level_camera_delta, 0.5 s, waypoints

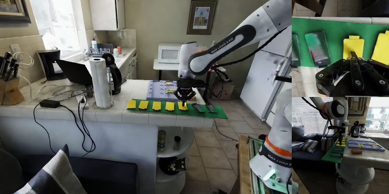R 227 423 747, 2 100 -2, -100 2 9, 0. Camera 460, 0 45 89, 100 -1 0

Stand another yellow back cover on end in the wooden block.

R496458522490469500554
